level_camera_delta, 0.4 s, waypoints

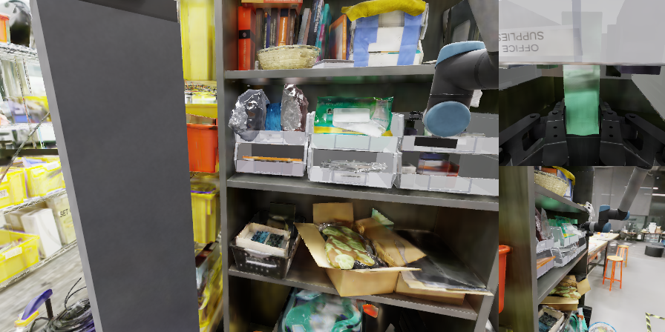R 578 43 767, 54 1 84, -84 1 53, 32. Camera -96, 0 26 96, 100 0 0

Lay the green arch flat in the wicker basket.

R485455515482507475468
